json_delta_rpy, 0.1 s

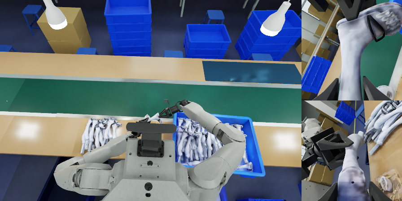R 515 -58 295, -38 90 -22, 57 4 -82, 38. L 481 30 283, 82 -53 -22, -46 -38 -80, 30. Camera -98 -6 1460, 54 2 -84, 4 -100 0

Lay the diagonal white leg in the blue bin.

{"right": {"position": {"x": 1.1, "y": -1.3, "z": -1.1}, "rotation": {"roll": -0.3, "pitch": 0.1, "yaw": 0.0}, "grip": 0.67}, "left": {"position": {"x": 0.3, "y": 0.5, "z": 0.0}, "grip": 0.00}}
